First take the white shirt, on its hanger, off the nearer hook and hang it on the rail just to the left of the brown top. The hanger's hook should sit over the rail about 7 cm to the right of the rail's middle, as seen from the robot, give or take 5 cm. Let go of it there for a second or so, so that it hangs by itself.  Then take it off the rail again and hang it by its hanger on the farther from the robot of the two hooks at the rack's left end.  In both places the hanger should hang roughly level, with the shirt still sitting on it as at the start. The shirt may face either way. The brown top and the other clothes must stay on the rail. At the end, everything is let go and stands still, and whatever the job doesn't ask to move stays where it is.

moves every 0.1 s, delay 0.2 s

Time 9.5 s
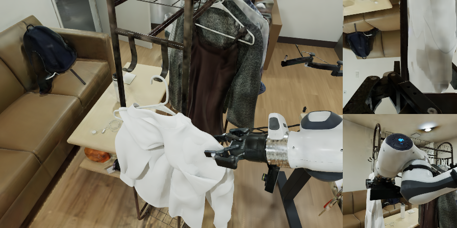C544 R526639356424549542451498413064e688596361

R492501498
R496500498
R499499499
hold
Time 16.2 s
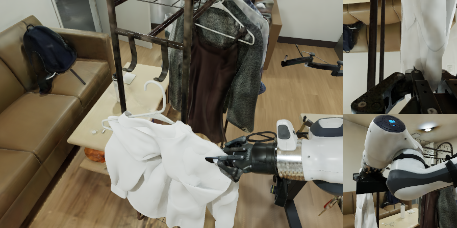C544 R523630340419547535460500408015e686599360

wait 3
R507500502500497500490
R515499505500494500490
R527498510500488501490
R537497515500484501490
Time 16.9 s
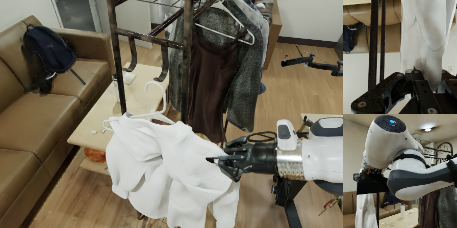C544 R524631340419547535461500408015e687598360

R533500514500486500490
R538503517499485498490
R540503517499484498490
R541501517500483499490
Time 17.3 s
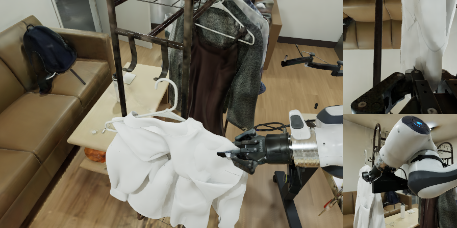C544 R532629343415545526471500404015e697590363

R543500519500482498490
R544499521500481498490
R545498522500480499490
R534499516500484499490
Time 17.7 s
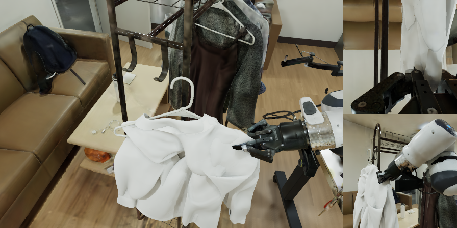C544 R543628349412546513485500401015e706582370

R533498517500485499490
R533494517501485500490
R536489521501484501490
R527490516501487502490
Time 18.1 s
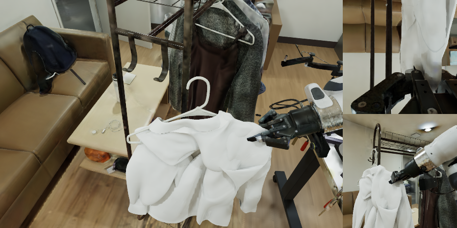C544 R554629356412548500499499400015e714574381

R527490518501487502490
R527487518501488503490
R523484515501490504490
R523481516501490504490
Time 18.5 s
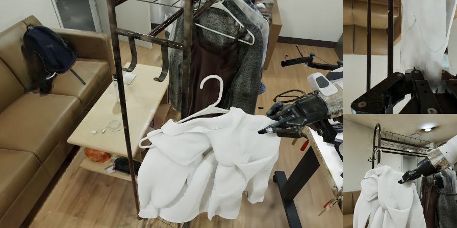C544 R563629363413549490510499401015e719570393

R519481511501492504490
R514480508500493504490
R517478512500493505490
R515479511500493505490
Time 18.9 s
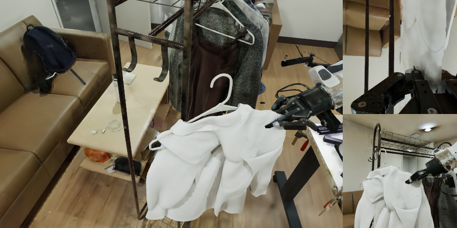C544 R569629368415550484517499402015e722568403

R520476517500492505490
R518476515500493505490
R524473519500492506490
R522473516500493506490
